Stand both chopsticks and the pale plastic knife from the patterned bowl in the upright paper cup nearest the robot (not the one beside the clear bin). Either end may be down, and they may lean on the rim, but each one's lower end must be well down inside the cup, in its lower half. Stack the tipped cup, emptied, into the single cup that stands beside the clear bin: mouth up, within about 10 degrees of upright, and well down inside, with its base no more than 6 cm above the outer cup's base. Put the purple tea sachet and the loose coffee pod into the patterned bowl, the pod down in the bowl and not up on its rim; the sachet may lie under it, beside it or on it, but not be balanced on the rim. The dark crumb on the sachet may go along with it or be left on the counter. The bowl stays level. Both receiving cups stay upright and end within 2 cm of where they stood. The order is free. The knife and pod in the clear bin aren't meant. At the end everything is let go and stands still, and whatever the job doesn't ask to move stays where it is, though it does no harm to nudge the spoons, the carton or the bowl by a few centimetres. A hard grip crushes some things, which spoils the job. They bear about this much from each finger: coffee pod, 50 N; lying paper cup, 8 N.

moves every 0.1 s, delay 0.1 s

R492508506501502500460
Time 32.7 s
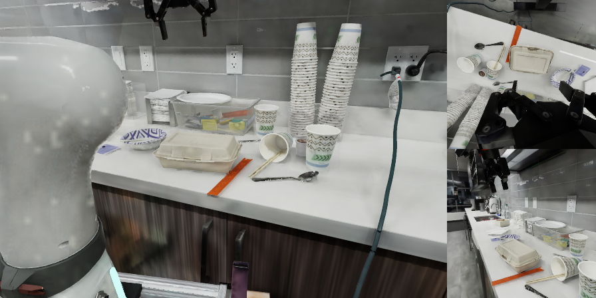C523 R481502408509598519401507512089e438442281

R483516511501504500460
R467530522502507500460
R454542530503510501460
R444551536504512502466
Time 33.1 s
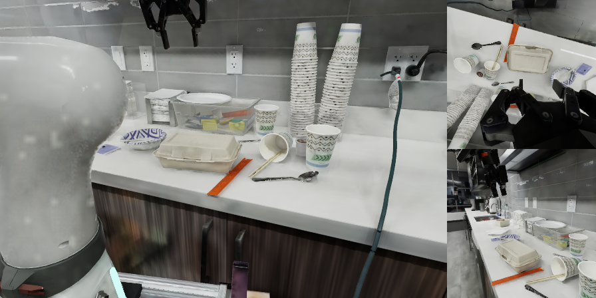C523 R476506411511597520401508515062e438442283

R441555538504513502476
R440556539504514502485
R441556539504515502494
R441556540504515502500
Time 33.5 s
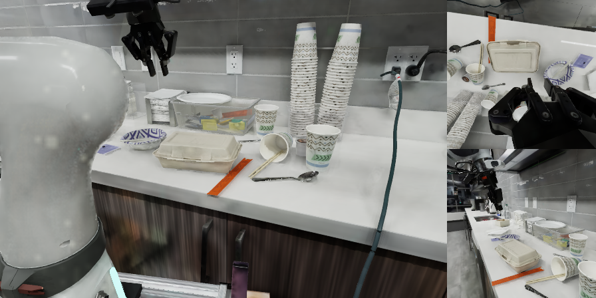C523 R459522422513597523404507527033e437438290

R441556541503515503500
R441556541503515503500
R442557542503515503500
R447554543503514502500
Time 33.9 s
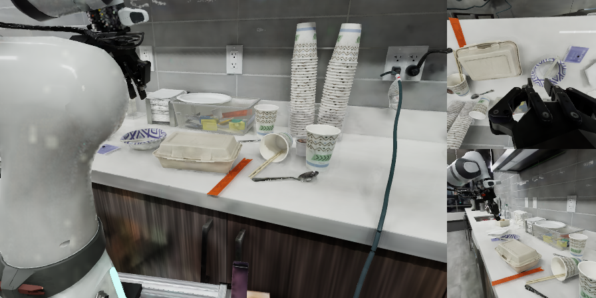C523 R440539432515596525409504540033e435434306

R450551544503513502500
R460541539502511502500
R468532533502509502500
R481519525501506502500
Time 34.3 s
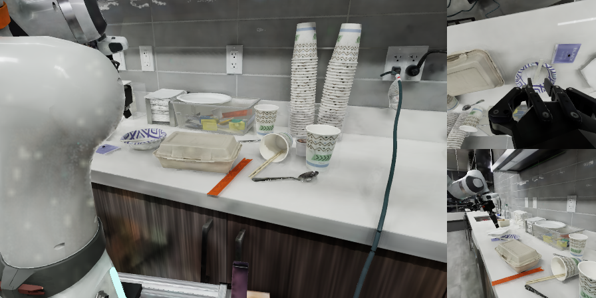C523 R426553441518595526414502551033e435432324

R491508517501504502500
R497501512
R500498508
R500498506
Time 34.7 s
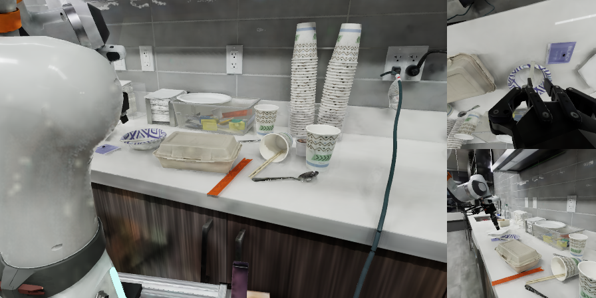C523 R422557445516595526416500554033e437433333

R499498505
R499499504
R500500503
hold
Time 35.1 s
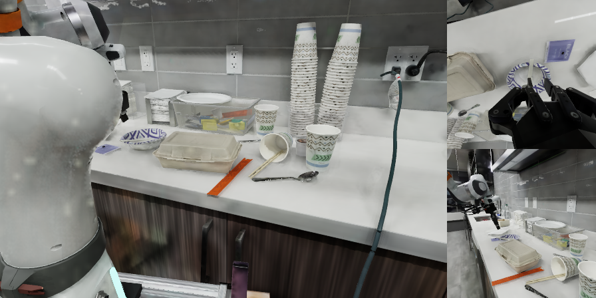C523 R422557446517595526416500554033e437433333

hold
hold
hold
hold
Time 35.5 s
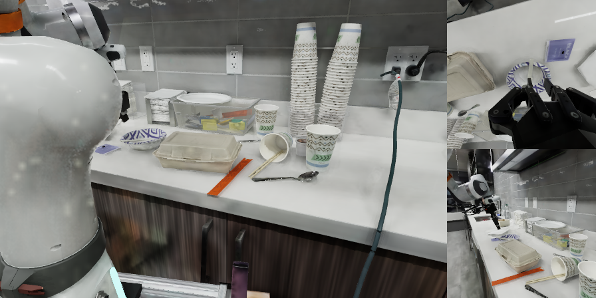C523 R422557447517595526416500554033e437433334

hold
R500509497
R500519494500499500500
R500531492500498500500
R500540490
R501538492
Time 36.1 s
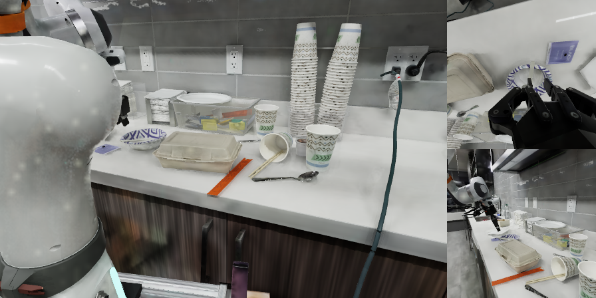C523 R422561446518595527415501553033e438433337

R500533494
R500526497
R499521499
R499514500
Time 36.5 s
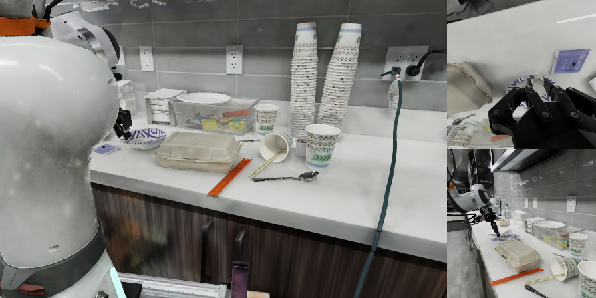C523 R423571444518595527415501553033e442435344

R499507501
R500503502
R501501502
R502500501
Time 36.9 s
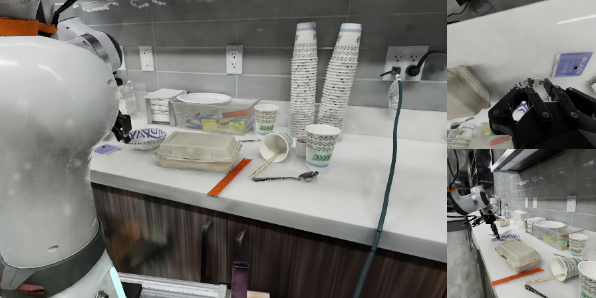C523 R422574444517595526415500553033e443436347

hold
hold
hold
hold
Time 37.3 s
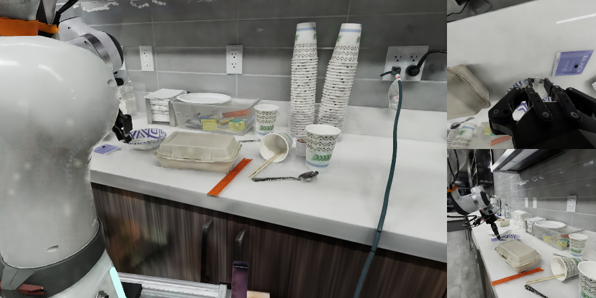C523 R423573445517595527415500553033e443436347

R499501498
R498501498
R499500498
hold
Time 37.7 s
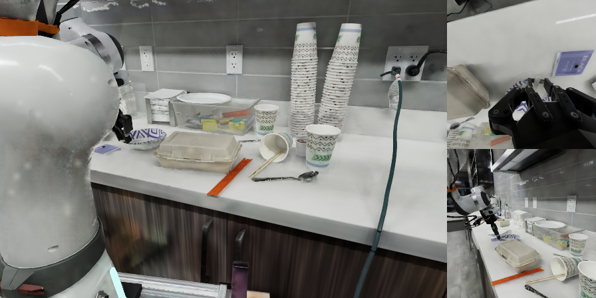C523 R423574445517595527415500553033e443436347

hold
hold
R501500499500499500467
R500499500500499500467
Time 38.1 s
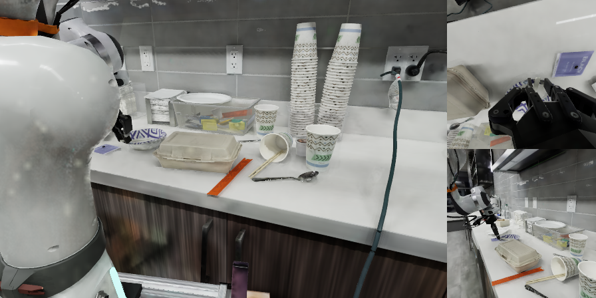C523 R422574444516595527415500553031e443436347

R500499500500499500470
R501499500500499500480
R501499500500499500489
R501499500500500500491
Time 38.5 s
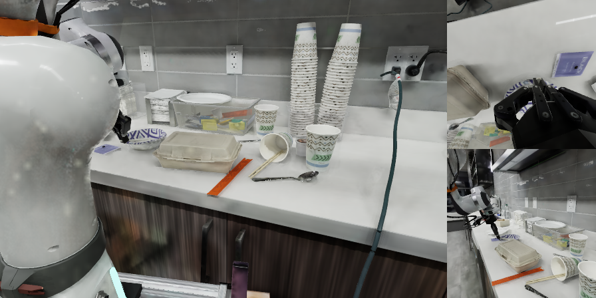C523 R422574444516595527415500552009e443436347

R501499500500500500491
R500499500500500500491
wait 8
R503489499499502501491
R505478499498504503491
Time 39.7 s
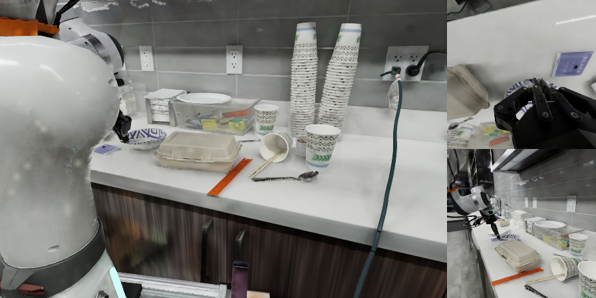C523 R422574445516595527415499553009e443436346

R509466499498506505491
R512458497498507505491
R517448494496509506491
R520440492495510507491
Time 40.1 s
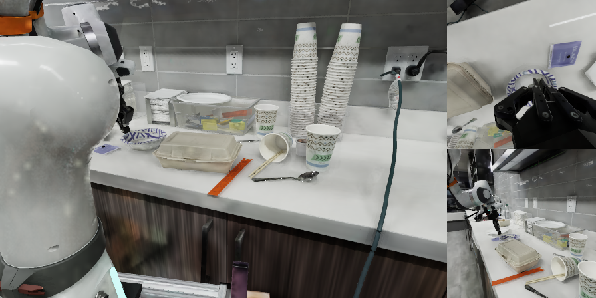C523 R424565446510597524419494558009e440434339

R529432491495515511491
R535426491496520514491
R543434491497524517491
R547445491498526518491
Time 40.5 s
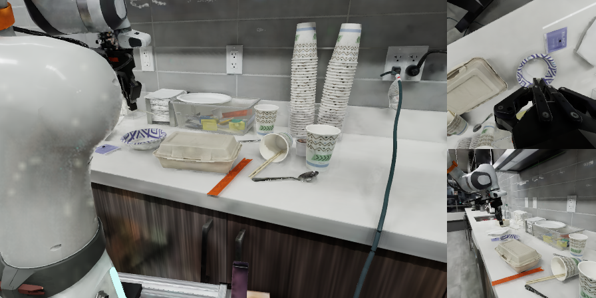C523 R434545445501598521432486572009e436432324

R549462491498528518491
R551475491498529518491
R553483493499530518491
R554486494499531518491
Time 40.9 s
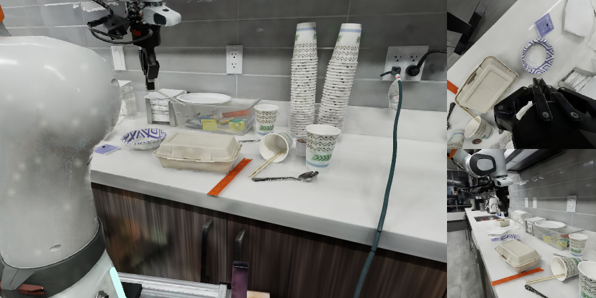C523 R450531443489596524458474587009e436432315

R555486495499532519491
R556485495499532519491
R558484495499532519491
R559483496499532519491
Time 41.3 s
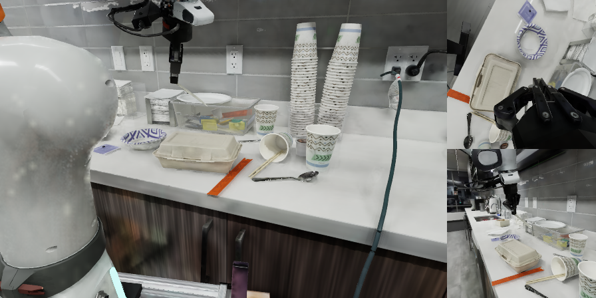C523 R468526442480593533492465593009e438432314

R562483495498533520491
R564484496498533520491
R568486496498532521491
R571489497498532521491
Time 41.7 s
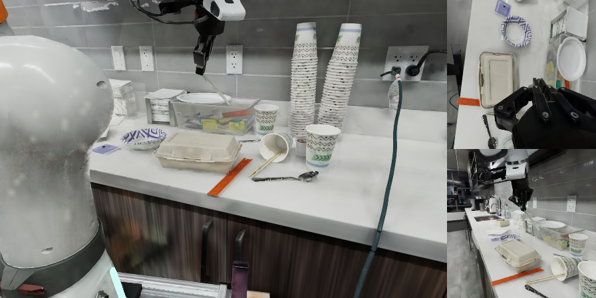C523 R487520439477587543528463589009e440432314

R575491496498532521491
R578492495498532522491
R584494492498531522491
R590496489498531522491
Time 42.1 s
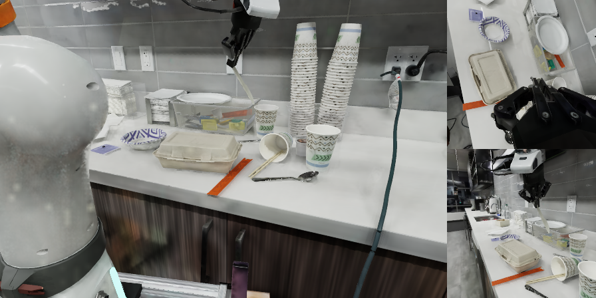C523 R513514435477580555564470571009e445432318

R596501485498529521491
R599507482498526521491
R596513481498522519491
R592517482497518517491
